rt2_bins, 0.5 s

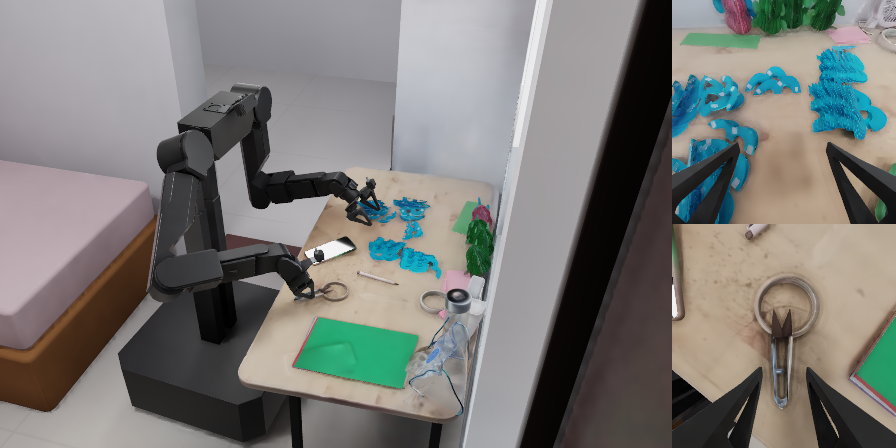R 365 -202 34, 35 31 -88, 67 -74 0, 50. L 438 227 53, 78 -1 -63, 0 -100 1, 99. Camera 909 -1467 1216, -28 78 -56, 94 34 0

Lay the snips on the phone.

0 129 129 118 128 128 128 127 128 128 128 128 128 128 3
